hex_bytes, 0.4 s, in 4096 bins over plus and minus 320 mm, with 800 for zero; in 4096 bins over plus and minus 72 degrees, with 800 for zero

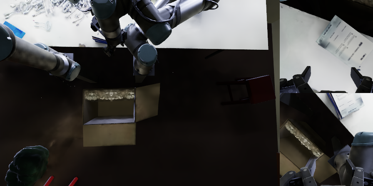R -76 641 263, 2 100 -4, 67 1 74, 70. L -166 747 521, 5 99 -9, -93 1 -36, 88. Camera 1634, 7 100 4, 100 -7 0

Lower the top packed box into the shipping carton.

8307D785976B80E7FB66E7F580184580A77A912000
